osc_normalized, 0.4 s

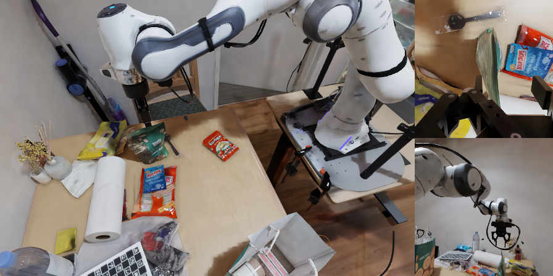R 734 -139 250, 0 0 -100, -12 99 0, 61. Camera 674 429 788, -17 -61 -77, -96 27 0

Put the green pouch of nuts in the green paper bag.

[0.019, -0.046, -0.245, 0.001, 0.001, 0.031, -0.36]
